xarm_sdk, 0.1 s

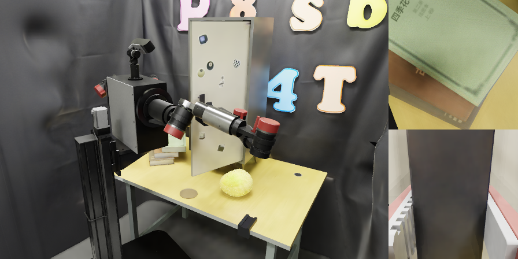R 273 -141 516, 15 99 7, 99 -15 -1, 29. L 400 407 303, 33 1 -95, 2 -100 0, 70. Camera -550 -1216 902, 55 76 -34, 81 -59 0
right.set_servo_cartesian([272.6, -141.5, 516.3, -4.3, -86.1, -94.3])
right.set_gripper_position(357)
left.set_servo_cartesian([400.4, 407.0, 303.0, 179.8, -19.1, 1.4])
left.set_gripper_position(850)

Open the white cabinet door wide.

right.set_servo_cartesian([273.9, -154.1, 516.3, -4.3, -86.1, -92.8])
right.set_gripper_position(224)
